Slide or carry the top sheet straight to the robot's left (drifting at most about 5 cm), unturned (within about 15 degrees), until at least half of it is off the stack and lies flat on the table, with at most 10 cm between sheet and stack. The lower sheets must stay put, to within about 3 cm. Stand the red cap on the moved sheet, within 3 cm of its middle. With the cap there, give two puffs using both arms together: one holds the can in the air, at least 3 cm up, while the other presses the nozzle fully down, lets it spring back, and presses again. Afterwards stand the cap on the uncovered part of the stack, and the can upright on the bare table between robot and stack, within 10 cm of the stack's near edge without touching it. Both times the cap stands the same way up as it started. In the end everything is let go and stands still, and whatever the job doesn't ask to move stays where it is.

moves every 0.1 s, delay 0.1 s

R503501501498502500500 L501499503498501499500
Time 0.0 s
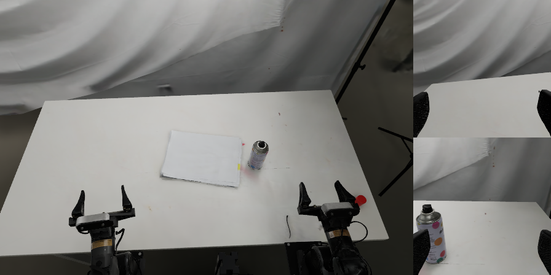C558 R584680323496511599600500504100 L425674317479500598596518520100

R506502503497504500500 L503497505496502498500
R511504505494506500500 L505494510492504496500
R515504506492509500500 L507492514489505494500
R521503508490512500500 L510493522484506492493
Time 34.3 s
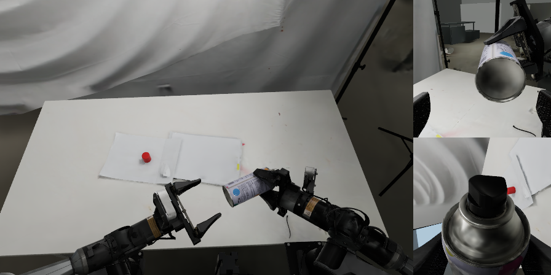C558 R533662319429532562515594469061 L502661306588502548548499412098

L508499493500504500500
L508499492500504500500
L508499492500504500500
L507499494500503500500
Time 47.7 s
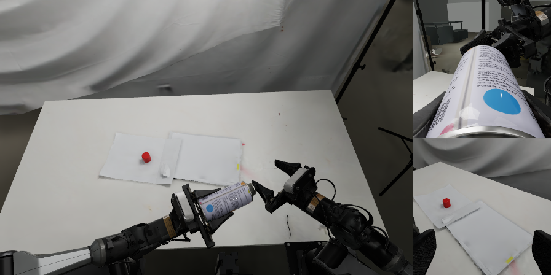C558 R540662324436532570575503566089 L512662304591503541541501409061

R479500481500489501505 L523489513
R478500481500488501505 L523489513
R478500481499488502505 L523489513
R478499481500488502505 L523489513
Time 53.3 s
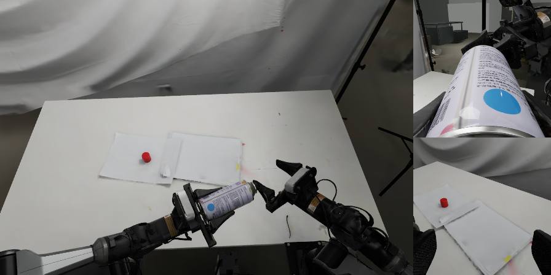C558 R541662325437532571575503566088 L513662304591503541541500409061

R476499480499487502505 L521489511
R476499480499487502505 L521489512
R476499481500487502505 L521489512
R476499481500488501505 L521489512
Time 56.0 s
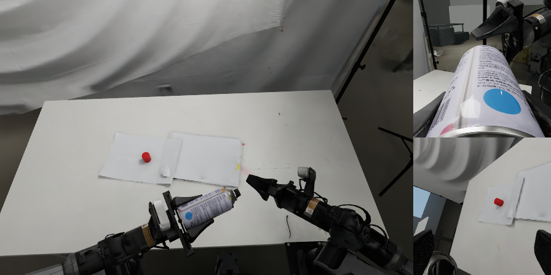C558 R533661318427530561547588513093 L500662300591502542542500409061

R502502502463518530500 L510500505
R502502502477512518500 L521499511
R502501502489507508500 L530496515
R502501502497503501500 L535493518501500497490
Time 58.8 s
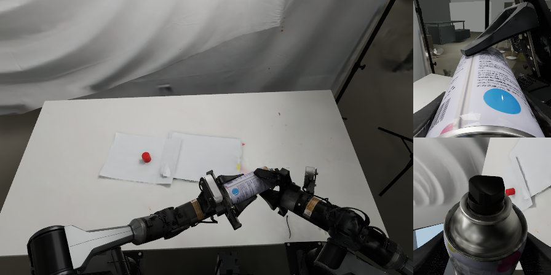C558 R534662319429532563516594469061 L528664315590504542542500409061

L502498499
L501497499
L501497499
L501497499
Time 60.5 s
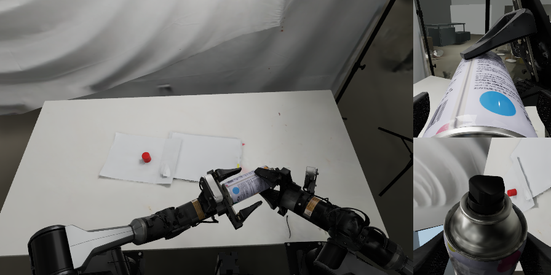C558 R534662319430531564514594469061 L529663315590502543543499410099

R499500498 L490498495
R499501498 L478495489
R500502499 L467494484499501502500
R502501501 L460501480498501503500
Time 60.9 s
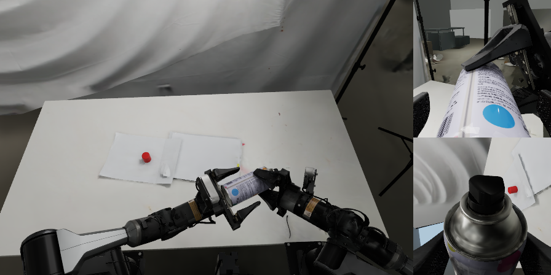C558 R533661319428531562514594470061 L526658313591499542542499409099

R502501502 L458507480498501504500
R499502503501500497490 L456512482498500505500
R497503504503499496490 L456515483498499505500
R494505506505497494490 L456519485498498505500
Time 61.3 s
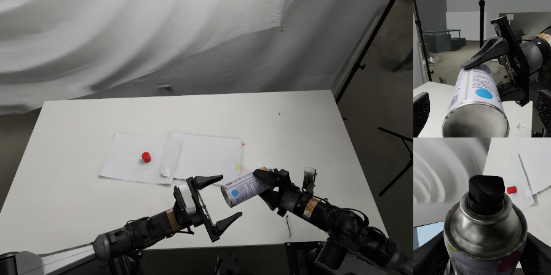C558 R533662319428531562516594470061 L513655305592498539539499408099

R492504507508496492490 L456523488498497505500
R489506509512495489490 L457529499497492506500
R486508511513494488490 L459533508497489508500
R484510511515493487490 L465534522495484509500
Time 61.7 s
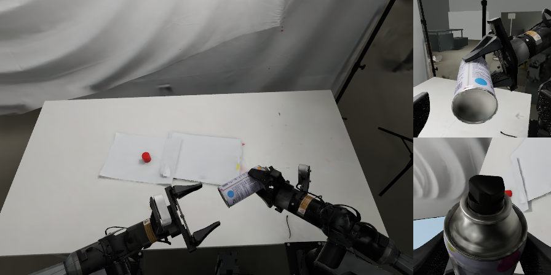C558 R530664321429533562526594479061 L500657301590498543543499410099

R483511511516492486490 L470533531494482509500
R483512510516491486490 L472532536494481509500
R484512509517491486490 L472531537493480509500
R484513508517491486490 L470532536492480509500
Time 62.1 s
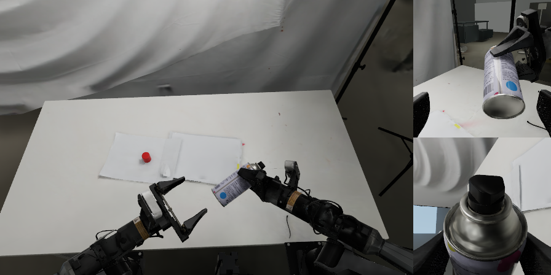C558 R525668324428534561541591497061 L490662311581504559559499419099

R484514507517491485490 L469533535492480510500
R484514507517492486490 L467533534491480509500
R485515507516492487490 L466533533491480509500
R486515507516493487490 L466534532490481508500
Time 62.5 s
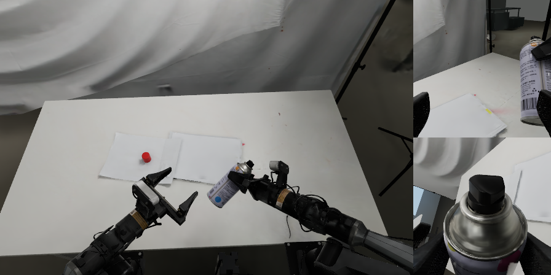C558 R520673327427535559555582519061 L482668322567513574574499433099

R486516506516492487490 L466534532490481508500
R486515505517491487490 L468534531489482507500
R486516505516491487490 L469532531489483506500
R490510503511494491490 L478523520493488504500
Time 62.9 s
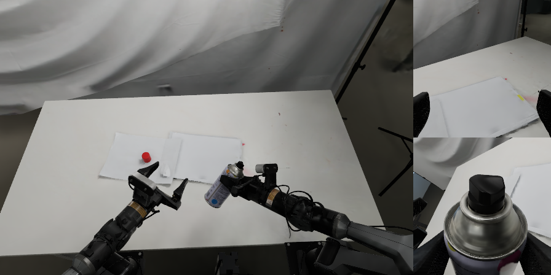C558 R515680328427537558563568537061 L472676333550525583586500449099

R491510502512493491490 L479522520493489504493
R490513502513493490490 L477525523493488504493
R492510502510495493490 L481522517494491503500
R492511501511494492490 L480524518493491503500
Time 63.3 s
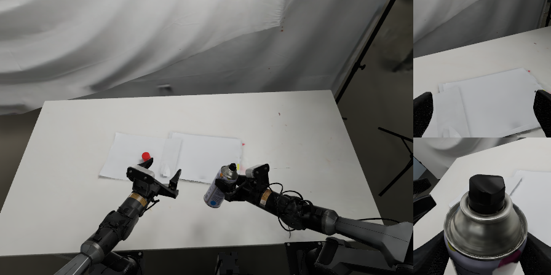C558 R512684329426537556567555551061 L466682340538532587591499460092

R491513502512493491490 L478528521492490503500
R489517502514491489490 L474531523491489503492
R489519501515490488490 L473534523491489503492
R489519499516489488490 L471535520491489503493
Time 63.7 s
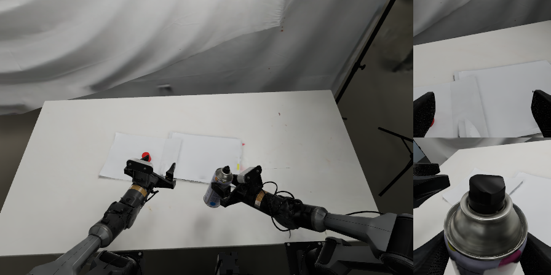C558 R509689330426538555567540562061 L460690348528540587595499469087

R489519498517489488490 L471535519492489503500
R489519497517489488490 L469536516492489502494
R489519497517489488490 L468537515491489502500
R491523497515490490490 L468536512491489502495
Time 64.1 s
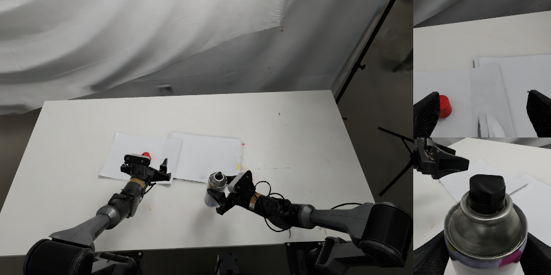C558 R505696329424539553562518576061 L452700356518547586598499480079

R492525498512492492490 L470534508492490502500
R494520498509494495490 L476526504494492501500
R496517498506496497490 L479523501495493501500
R498515499503498499490 L481521499495494500500
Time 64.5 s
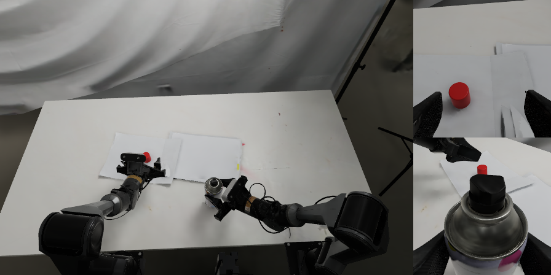C558 R503704329424540551557503582061 L445709360509553584599499489075

R499514499 L482520498495494501500
R500512499 L484518497495495500500
R500509498501499500490 L487515497496496501500
R500506499 L489512496496497500500
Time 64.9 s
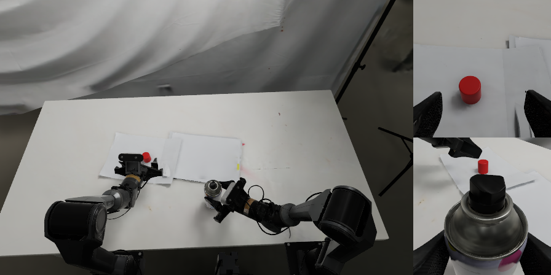C558 R503708329424540551556501583061 L441714361505556583600499494075

R500506499 L490511495497497501495
R500506499 L490512495496497500495
R500507498 L490512494496497501500
R501508498 L489513494496497500500
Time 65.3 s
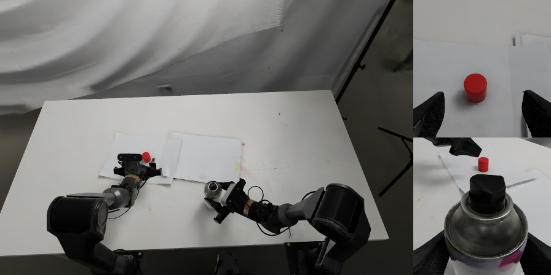C558 R503710329424539551556501583061 L439716362504557582600499496071

R501506498 L490511494497497501500
R501503499 L492508494497498500500
R501503498 L494506493497499501500
R501504498 L495506493497499500500
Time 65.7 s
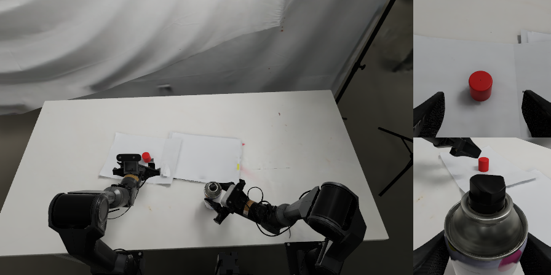C558 R503711329423538551556501583061 L438717362502557582600499498071

R501504498 L495507493497499501500
R501503498 L495507492497499500500
R501503498 L497506493497499500500
R501503498 L498506493
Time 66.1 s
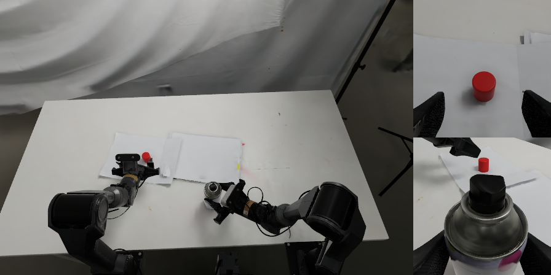C558 R503711329423538551556501583061 L437717362501557582600499499071

R501503499 L499505494
R501503499 L500503496
R501503499
R501502499
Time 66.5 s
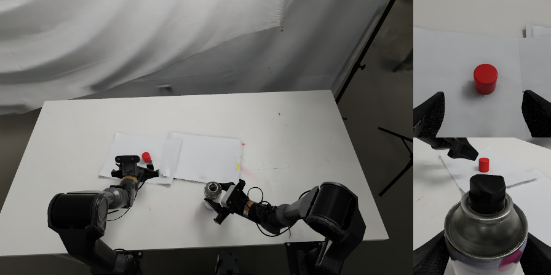C558 R503711328423538551556501583061 L436719361501559581600499499071

R501502499
R501502499
R501502499
R501502499
R501502500
R501502500
hold
R501502499
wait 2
R500501500500500499540 L500503505
R500501500500500499540 L500507509
R500500500500500500532 L501515519
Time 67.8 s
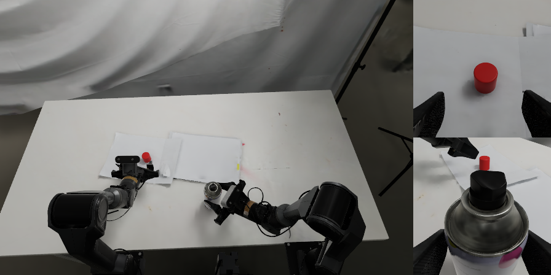C558 R503712328423540550555501583078 L436719360501560580600499499071

R497493503502500502512 L502519528
R500487501502500503500 L503521534
R503482499502500503500 L503522535503501500500
R511473492 L503517528
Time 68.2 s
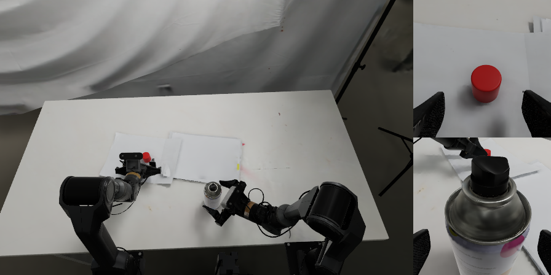C558 R504713327424541550555500584099 L436727368501561579600499499071

R518469488 L502511521
R519471487 L502506515
R519477488 L502502510
R517481489 L502500507
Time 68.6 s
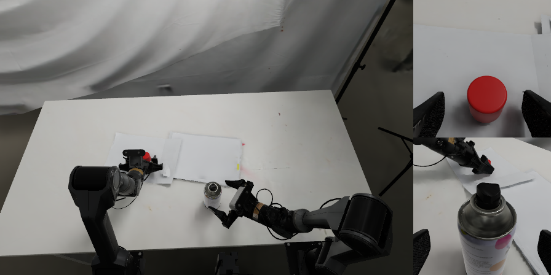C558 R509704323423540550554500584099 L437731373502561580600499499071

R516484491 L502499505
R513487493 L502499505
R510489494 L502499505
R508490496 L502499505
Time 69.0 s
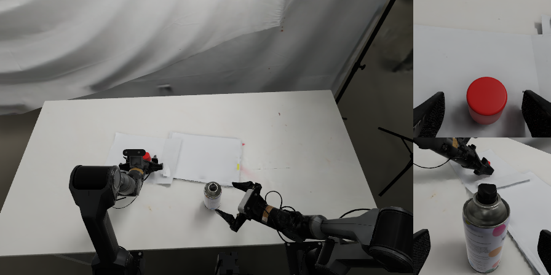C558 R514700320423540550554500584099 L437732373502560580600499499071

R507491496 L501499504
R507491497 L500499503
R507492497
R507492497
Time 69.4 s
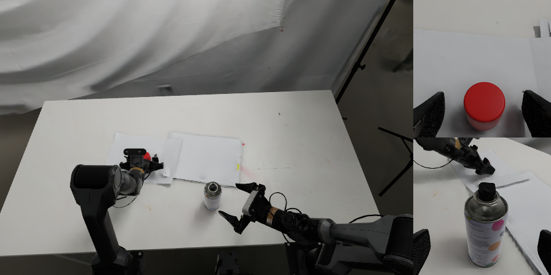C558 R517698318423540550554500584099 L437731375502559580600499498071

R505493498
R503494500 L500500500500500500460
R501495501 L500500500500500500460
R500495501 L500500500500500500460
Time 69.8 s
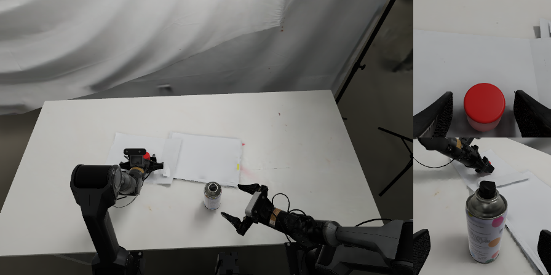C558 R518698317423540549554500584099 L437731375502559581600499498046

R500495501 L500500500500500500464
R500495502 L500500500500500500469
R500496502 L500500500500500500469
R500497501 L500500500500500500469
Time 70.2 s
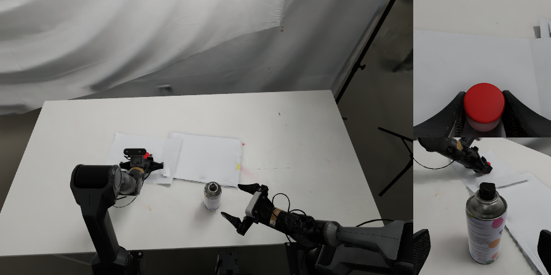C558 R518697317423539550554500584099 L437731375502559581600499498031

R500498501
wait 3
L500495500
L500489500
L506476500499501500490
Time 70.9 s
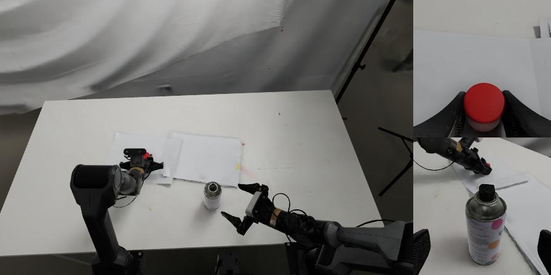C558 R518697317423539550554500584099 L437731375502559581600499498031

L512465500499503500490
L524472501499506500490
L533483501499509500490
L540493501499511500490
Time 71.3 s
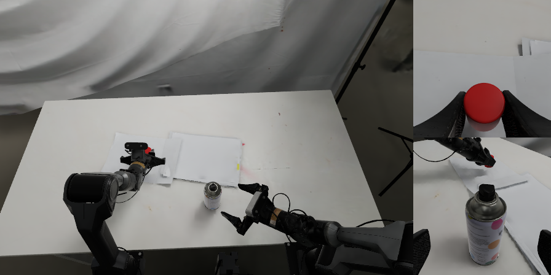C558 R518697317423539550554500584099 L442722376505559581600500494031

L542496501499511500490
L543497502499511500490
L543499502499511500490
L542501501499510500490
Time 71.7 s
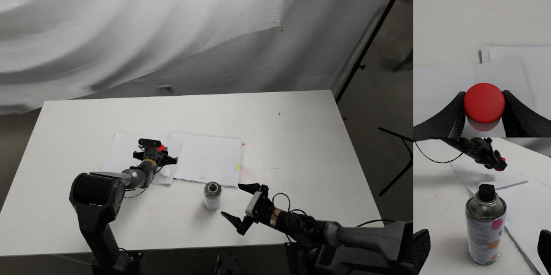C558 R518697317423539550554500584099 L456720377515558580598500481031

L542503500498510500490
L542503500498510500490
L541503500498510500490
L541503501498510500490
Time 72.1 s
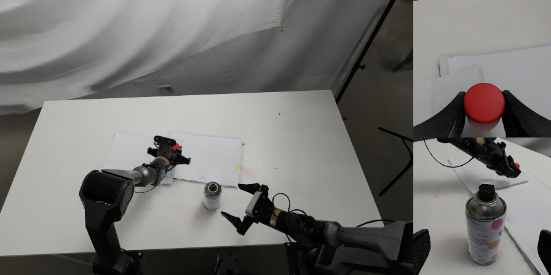C558 R518697317423539550554500584099 L470720379525558578595500470031

L542503501498510501490
L540504500498509501490
L536505499498508501490
L527505499498506501490
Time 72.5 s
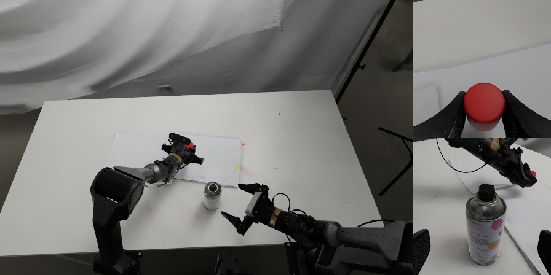C558 R518697317423539550554500584099 L484720380533558574591500460031

L517511499498504501490
L509515499
L505517498
L504513499
